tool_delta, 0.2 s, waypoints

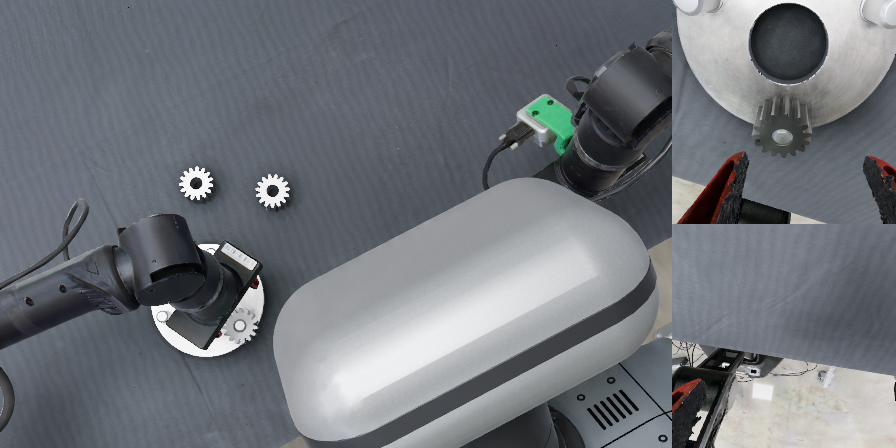R 253 881 167, 2 99 -16, 82 7 57, 92. L -114 956 50, 17 98 -12, 55 1 83, 60. Camera 1029, 0 99 15, 100 0 0

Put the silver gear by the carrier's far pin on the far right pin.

L523555501499504501501
